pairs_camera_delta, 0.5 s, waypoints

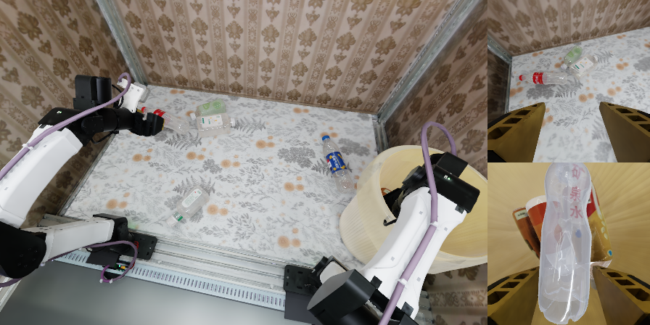R 389 151 566, 33 48 81, 38 72 -58, 68. L -289 -138 686, 32 -23 92, 90 36 -23, 76. Camera 751, 0 -54 -84

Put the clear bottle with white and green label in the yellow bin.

R: position x=+4 y=-46 z=-61 rotation rx=+4.2 ry=+0.2 rz=-6.5 grip=+1 | L: position x=+1 y=+2 z=+0 rotation rx=-0.4 ry=+0.1 rz=+0.3 grip=+1
